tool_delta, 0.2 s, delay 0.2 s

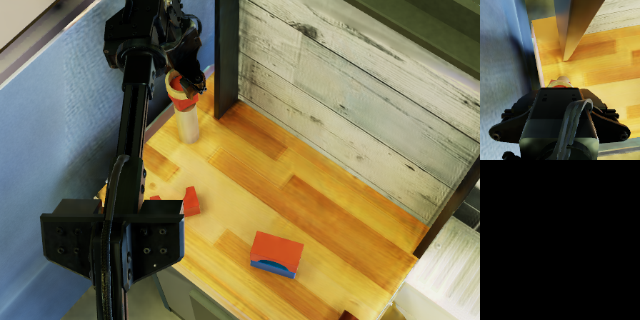R -72 701 468, 13 98 13, 67 1 -74, 40. Camera 843, 0 89 45, 100 0 0

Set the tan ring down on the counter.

R493528472500501503460
